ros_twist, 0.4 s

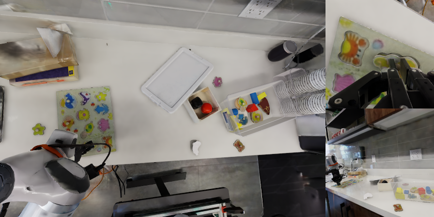R 400 404 30, 7 -15 -99, -46 87 -17, 11. Camera 454 200 700, 16 -17 -97, -4 -99 17

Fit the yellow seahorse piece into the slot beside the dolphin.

twist: {linear: {x: -0.005, y: 0.006, z: 0.000}, angular: {x: 0.00, y: 0.00, z: 0.00}}
gripper: {position: 0.000}
